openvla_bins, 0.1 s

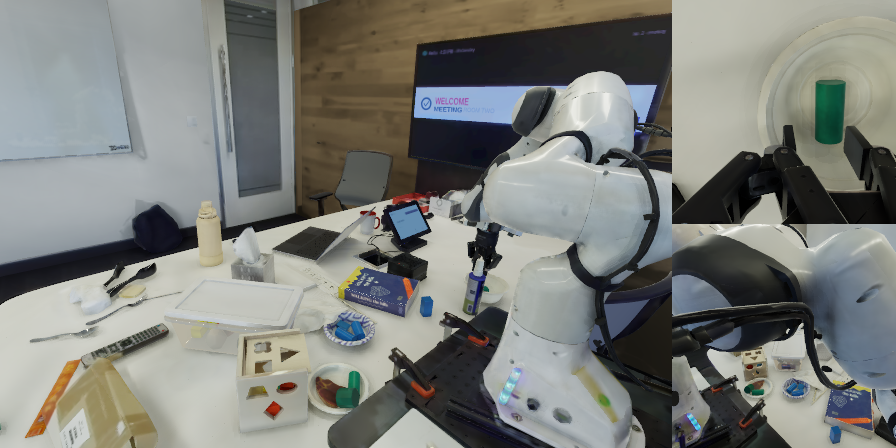R 522 170 1233, -3 93 36, 41 35 -85, 40. Camera 659, 3 -94 -34

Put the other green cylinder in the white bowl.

117 126 130 128 128 128 118
